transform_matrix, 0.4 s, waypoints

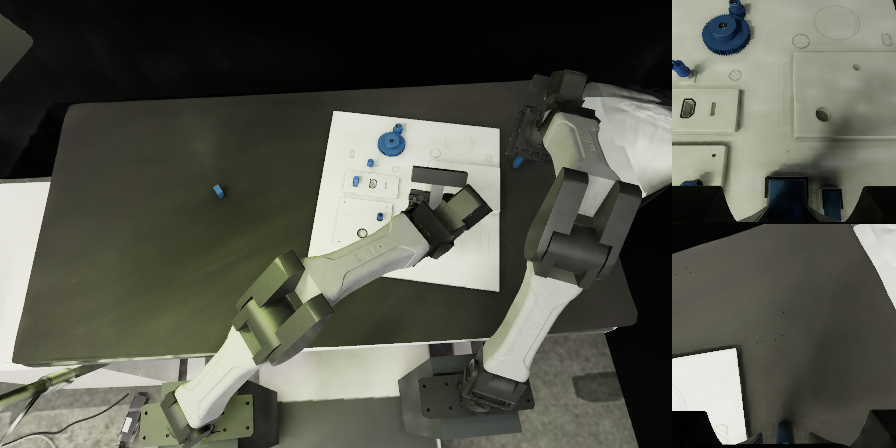R 456 -439 36, 45 -19 -87, -38 -93 0, 40. L 309 -199 37, 61 -15 -78, -23 -97 0, 30. Camera -20 -8 877, 40 -2 -92, -9 -100 -1
right matrix: 0.807 -0.380 0.453 0.456 -0.329 -0.925 -0.189 -0.439 0.490 0.003 -0.872 0.036; gripper: 0.040
left matrix: 0.758 -0.228 0.611 0.309 -0.176 -0.974 -0.145 -0.199 0.628 0.002 -0.778 0.037; gripper: 0.030

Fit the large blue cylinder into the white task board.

right matrix: 0.805 -0.380 0.456 0.458 -0.327 -0.925 -0.192 -0.439 0.495 0.005 -0.869 0.038; gripper: 0.038
left matrix: 0.756 -0.231 0.613 0.309 -0.179 -0.973 -0.146 -0.199 0.630 0.000 -0.777 0.037; gripper: 0.000
